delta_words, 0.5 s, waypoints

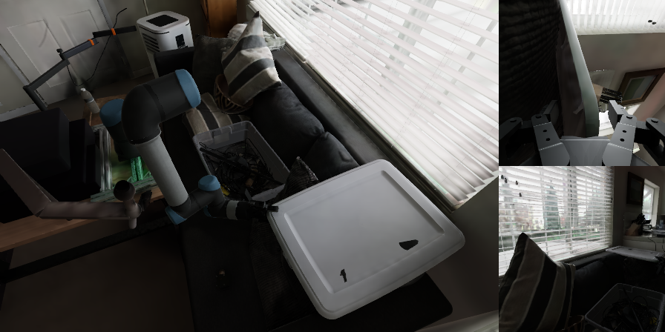R 94 818 459, 92 -28 -26, -29 -96 1, 58. Camera 1180, -1 76 65, 100 1 0

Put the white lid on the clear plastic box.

R right 1 up 2 tipaway 0 close 58
